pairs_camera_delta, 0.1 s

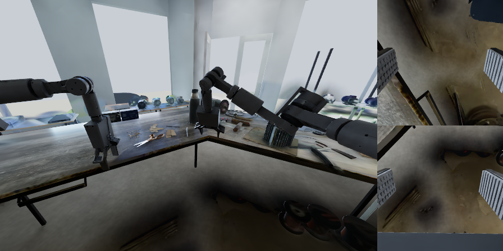R 118 49 703, 18 60 78, 93 15 -33, 81. L -333 158 553, 1 91 42, 11 42 -90, 81. Base. Head 0 24. Camera 470, 0 -91 -41

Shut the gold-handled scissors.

R: position x=+0 y=+0 z=+0 rotation rx=+0.0 ry=-0.1 rz=+0.0 | L: position x=+0 y=+0 z=+0 | base forward=+9 left=-3 turn_left=-0.3
